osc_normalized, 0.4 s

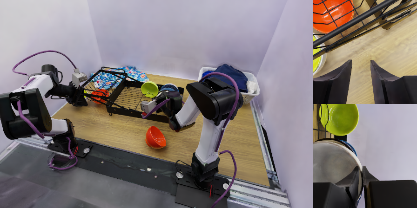R 341 -57 144, 77 63 -12, 5 13 99, 7. L 203 330 113, 67 -37 -64, -48 -88 1, 34. Camera -330 -207 652, 74 20 -65, 27 -96 0

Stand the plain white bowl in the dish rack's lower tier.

[0.024, -0.003, -0.106, -0.007, 0.010, -0.006, 1.00, 0.000, 0.000, 0.000, 0.001, 0.000, 0.001, 0.20]
